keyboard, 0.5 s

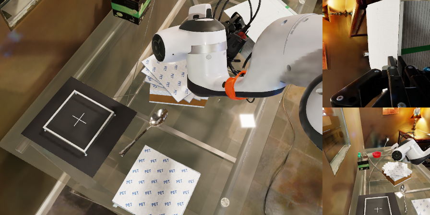R 294 649 610, 79 33 52, -27 95 -18, 8. Camera 801, 5 89 45, 100 -6 0

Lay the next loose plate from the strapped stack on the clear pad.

> d5 r29 w3 i1 l2 x8
